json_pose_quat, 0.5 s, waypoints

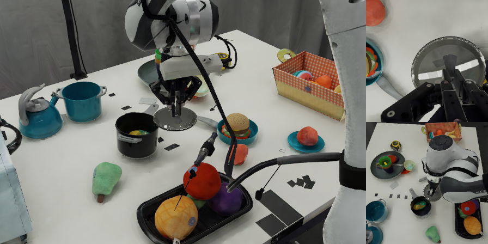R 637 -108 130, 1 2 -100, 26 96 2, 12. Camera -101 368 698, 68 -46 -57, -56 -83 0
{"arm": {"position": [0.637, -0.108, 0.130], "rotation": [0.001, 0.132, 0.991, 0.011], "gripper": 0.012}}

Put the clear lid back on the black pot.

{"arm": {"position": [0.692, -0.048, 0.152], "rotation": [-0.004, 0.167, 0.986, 0.025], "gripper": 0.000}}
